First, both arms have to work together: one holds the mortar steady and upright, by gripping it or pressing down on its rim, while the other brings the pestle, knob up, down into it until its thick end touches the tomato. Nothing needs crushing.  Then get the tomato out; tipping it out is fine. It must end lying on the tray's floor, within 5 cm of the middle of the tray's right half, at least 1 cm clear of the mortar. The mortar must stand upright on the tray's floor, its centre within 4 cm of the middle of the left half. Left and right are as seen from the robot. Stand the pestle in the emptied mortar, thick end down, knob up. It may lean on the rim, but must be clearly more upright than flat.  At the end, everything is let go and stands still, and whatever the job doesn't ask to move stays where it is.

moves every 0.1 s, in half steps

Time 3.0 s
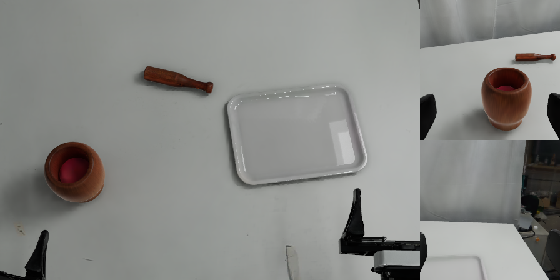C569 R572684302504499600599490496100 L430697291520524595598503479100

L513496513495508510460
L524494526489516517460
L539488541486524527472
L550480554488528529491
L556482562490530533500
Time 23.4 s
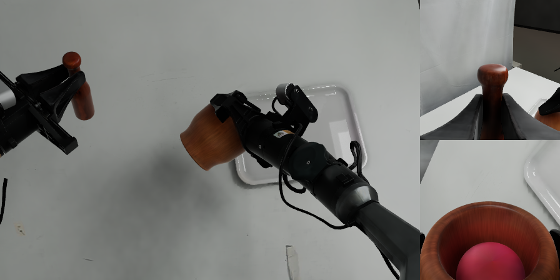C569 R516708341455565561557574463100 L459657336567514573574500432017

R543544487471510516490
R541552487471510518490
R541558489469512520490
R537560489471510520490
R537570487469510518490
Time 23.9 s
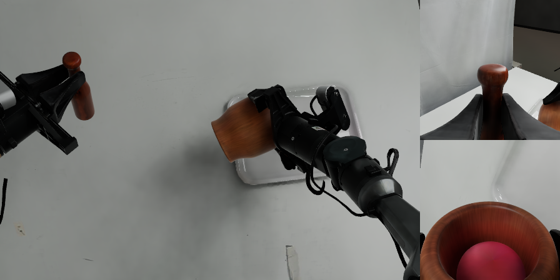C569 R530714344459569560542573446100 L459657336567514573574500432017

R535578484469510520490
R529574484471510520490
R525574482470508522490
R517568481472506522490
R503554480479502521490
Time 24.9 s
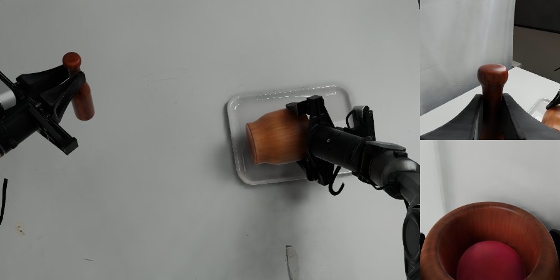C569 R545732345455572552518565426100 L459657336567514573574500432017

R467516480489488541490
R467514480487488539490
R469512478487488539490
R470506476485488539490
R472502474485488539490
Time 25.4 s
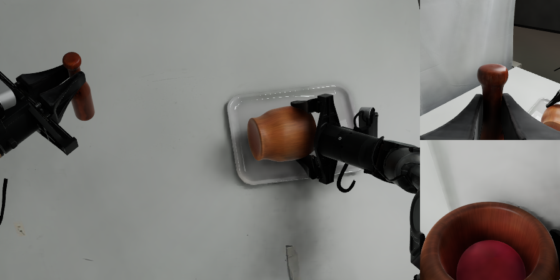C569 R546733346444566550508565424100 L459657336567514573574500432017

R472496474485488539490
R470490474485488541490
R468486476487488541490
R468480476489488539490
R466482476492488534490
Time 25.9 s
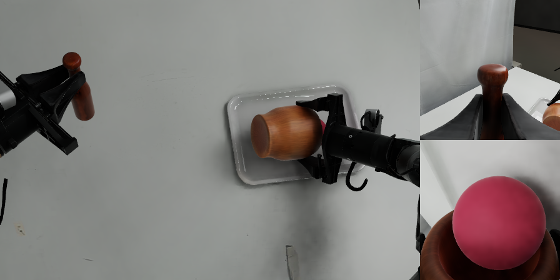C569 R547732346436561547500562421100 L459657336567514573574500432017

R466486476492488528490
R464490475494488524490
R464492475494490524490
R464494475494490524490
R466494476494490524490
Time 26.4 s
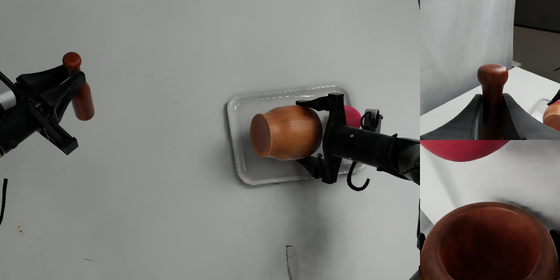C569 R546732345433559545499561420100 L459657336567514573574500432017

R467492478495490520490
R475488482497492516490
R481488487499494512490
R487492491499496508490
R492496493
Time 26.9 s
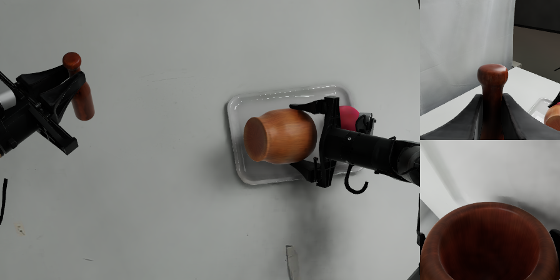C569 R543730343427554542497559420100 L459657336567514573574500432017

hold
hold
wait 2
R498482502509498491490
R494464504517494481490
R491446507526492468490
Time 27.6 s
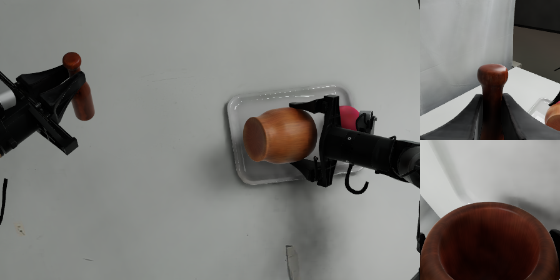C569 R542727343429555544501563422100 L459657336567514573574500432017

R489440509531492460490
R491446509531494456490
R493454510529496454490
R497462512529498454490
R499468514529498452490
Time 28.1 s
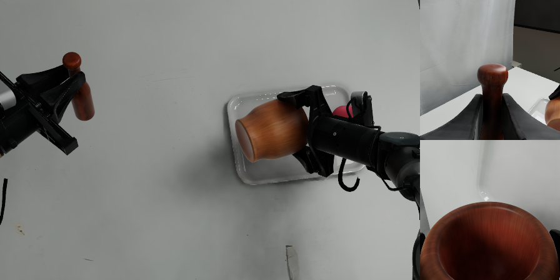C569 R539717344442564550526573437100 L459657336567514573574500432017

R501470518529500452490
R503472520530500450490
R507470521531502450490
R508466523533502450490
R510464525537502452490
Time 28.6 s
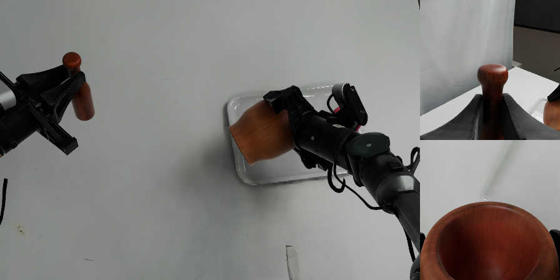C569 R536714344459570558551571451100 L459657336567514573574500432017

R510462525539502453490
R510462523541502453490
R512460525543502451490
R514460527543502453490
R514458527545500453490
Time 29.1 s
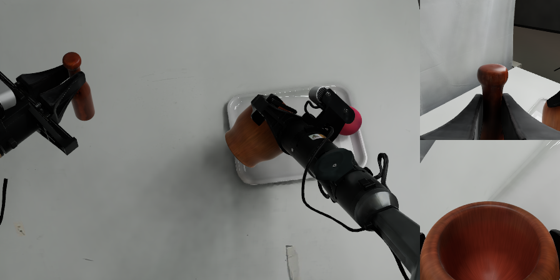C569 R534712344474567569572561468100 L459657336567514573574500432017

R516458527545502453490
R516456529547502453490
R514456529549502453490
R514458529551500453490
R512458525553500452490
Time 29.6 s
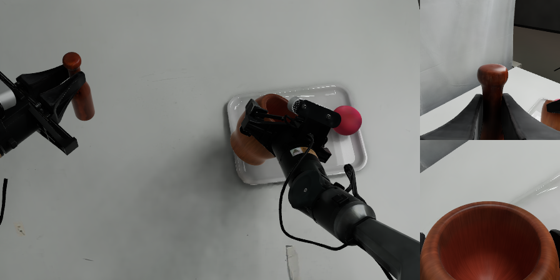C569 R534712345487557581589543484100 L459657336567514573574500432017

R510456525553500454490
R506456522553498456490
R504458522551496455490
R502470522547492453490
R498480522543488451490
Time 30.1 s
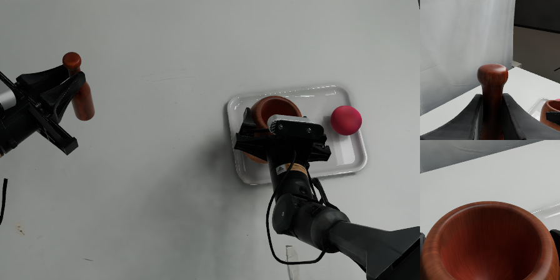C569 R534715345496544590598518496100 L459657336567514573574500432017

R496488522537488456490
R495492522531490464490
R495490520528494478490
R495490518527496488490
R497494514522498494490
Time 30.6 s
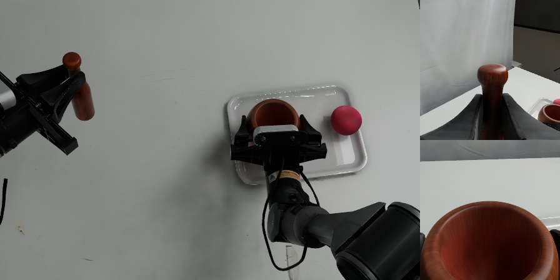C569 R534720347497537593600501502100 L459657336567514573574500432017

R497502510518498495490
R498500506512498495490
R498498502510498497490
R500498500506498496514
R500498500506498496500
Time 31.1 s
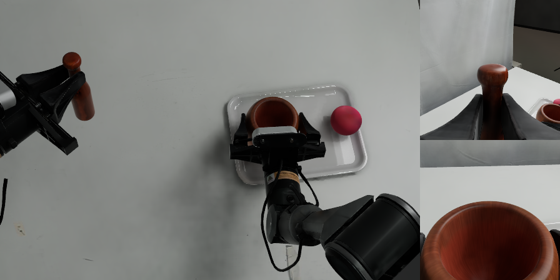C569 R533721348497534594600501503100 L459657336567514573574500432017

R500498500506498496500
R500498502506498496500
R500498502506498496500
L526502508500504500490
L551506514500508500490
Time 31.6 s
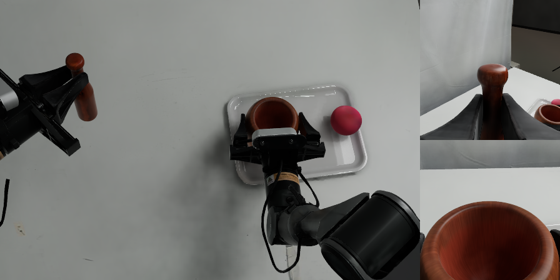C569 R533721348497532595600500503100 L462657335569513571572500431017

R500486494498500498500 L571512521500510502490
R501474486496500498500 L576516531498508502490
R501466482492500497500 L576518533498506502490
R503460480492502499500 L578518531498506502490
R501458480492502501500 L580518530500506502490
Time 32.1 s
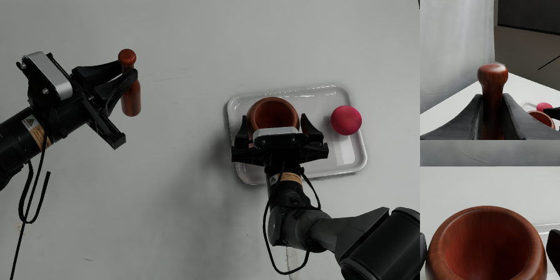C569 R534717345498536593600499503100 L479660338575514565566499425017

R501458480492502501500 L582518530500506502490
R501468486494500502500 L556514524
R505466484494498502500 L558516524500502502490
R509460483494494504500 L565516522500504502490
R513456479492492501500 L581518524500506502490
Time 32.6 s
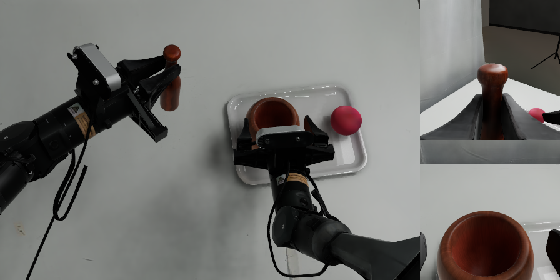C569 R534711341495541591600499506100 L494662342578514561562499421017

R513468485494494502500 L559516518
R523468480494492502500 L559516518500502502490
R536466474492490501500 L567518519500504500490
R546460469492486501500 L581520520500506500490
R534468476494490502500 L561516514
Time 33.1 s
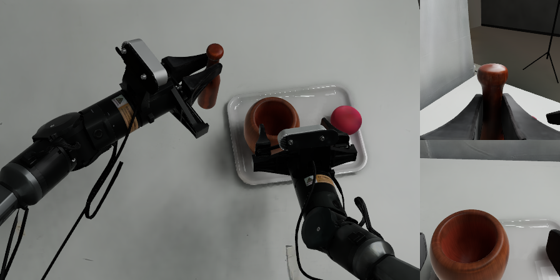C569 R541705336489547588599500512100 L508665344581514557558499419017

R530472474496488500500 L561518514500502502490
R532472472496488500500 L567518515502502502490
R540468467496486500500 L583520514502504502490
R526474476498488500500 L559518512
R524476472500488500500 L557518510502504502490
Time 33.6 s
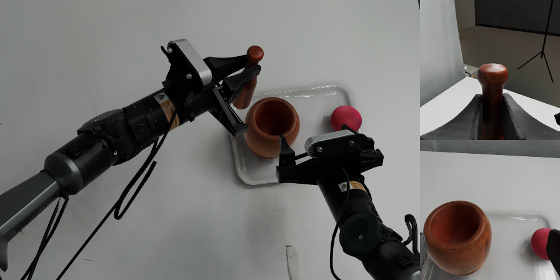C569 R548701331483550585598501519100 L522669345583514555555499417017

R524476470500488500500 L555516510
R528474468500488498500 L559516510502502500490
R518478475500490498500 L546514507
R516482477500490498500 L536512508502502500490
R516482477502492498500 L530510508
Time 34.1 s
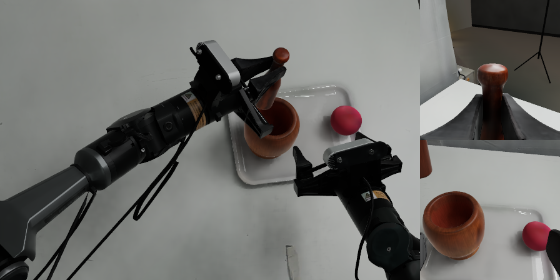C569 R553699325479552583597500524100 L531671346584513553554499416017

R516480477502492500500 L530510508
R511480479502494502500 L528510506
R507482482502494502500 L524508506
R505482484504494502500 L520508505502502500490
R505482484504494500500 L516506505
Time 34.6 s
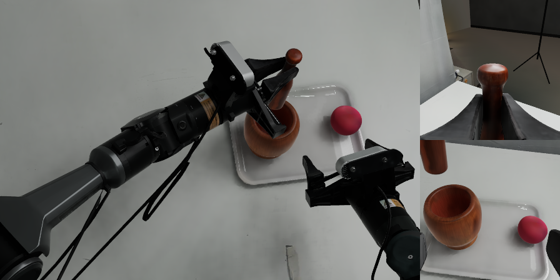C569 R556698322476553582596500527100 L536672346584513553553500415017

R505482484504494500500 L516506505
R503482486 L516504503
R501484492 L512502503
R498484496 L508502503
R498486498 L504500504
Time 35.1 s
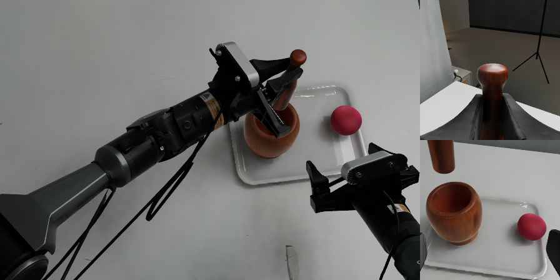C569 R557697320475553581596501529100 L537673346584512552553500415017

R498486500 L504500502
R498486500 L504500502
R498486500 L504500502
R498488500 L504502502
R498490502
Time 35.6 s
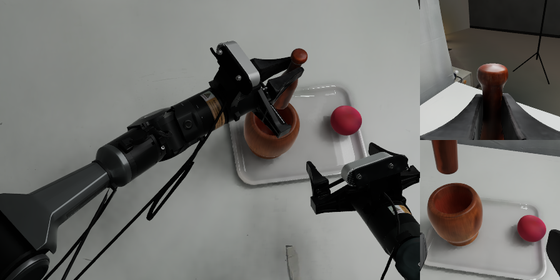C569 R556696319475552581595500530100 L538673347584512552553500415017

R498492502
R500494502
R500494502
R500496502
hold
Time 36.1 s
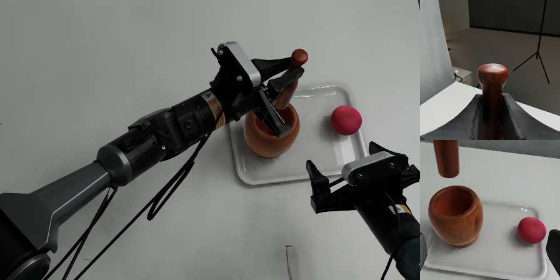C569 R556696320474552582595500530100 L538673347584512552553500415017

hold
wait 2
L498526498
L498554496
L496580494
L496596494
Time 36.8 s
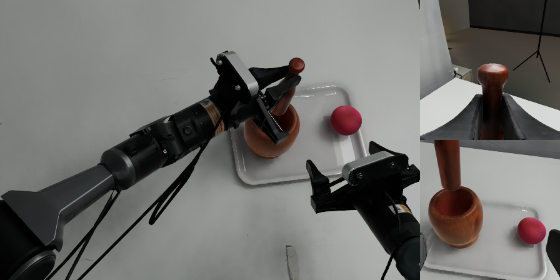C569 R556695320474551582595500530100 L537681346584512552553500415017

L498574496
L498568496
L500570498
L500558496
L498562498
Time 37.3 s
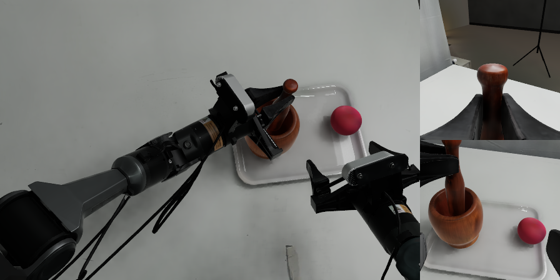C569 R556695320474551582595500530100 L537696346584513552552500415017

L498564498
L498556498
L498550498
L496540498
L496532496
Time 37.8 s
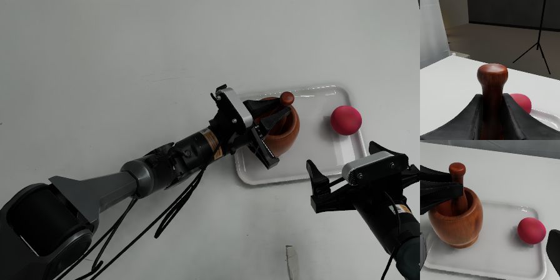C569 R556695320474551582595500530100 L538706346585513552552500415017

L496520496
L496510498
L498506498498500502540
L498508496498500502540
L496508498498500502540
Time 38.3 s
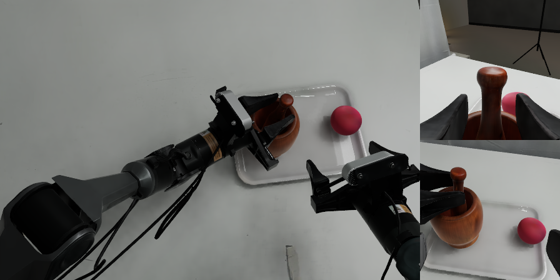C569 R556695320474551582595500530100 L538707346585512552552500415051

L496508498498500502532
L496508498498500502517
L498506498498500502507
L498504498
hold
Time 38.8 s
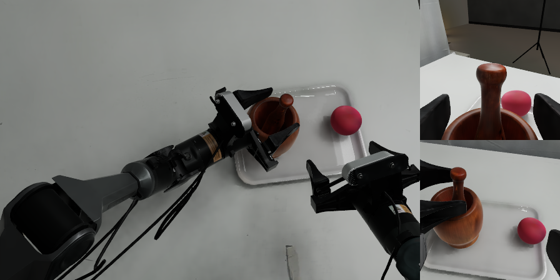C569 R556695320474551582595500530100 L537708345585513552552500415075

hold
hold
hold
L481494489
L461486477
L446478470
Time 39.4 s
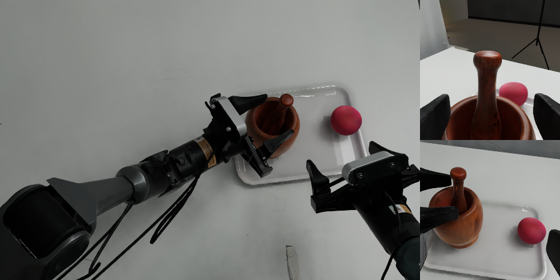C569 R556695320474551582595500530100 L534709342584516551552499415075

L446470470
L451468477506502496500
L469474484506502496500
L475478486506502496500
L477480486
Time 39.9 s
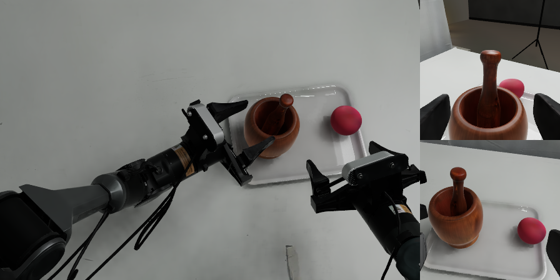C569 R556695320474551582595500530100 L526706338584515552553499415075

L477482488
L481482489
L482482493
L488484495
L488484495
